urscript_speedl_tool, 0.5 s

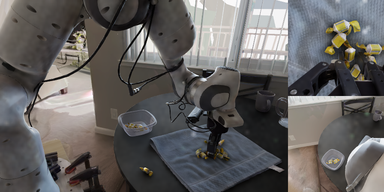R 278 506 595, 0 100 -1, 54 1 84, 30. Camera 531, 1 41 91, 100 -2 0

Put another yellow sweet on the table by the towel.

speedl(in_tool([-0.001, 0.000, -0.001, 0.00, 0.00, 0.00]), a=5)
rq_move(170)
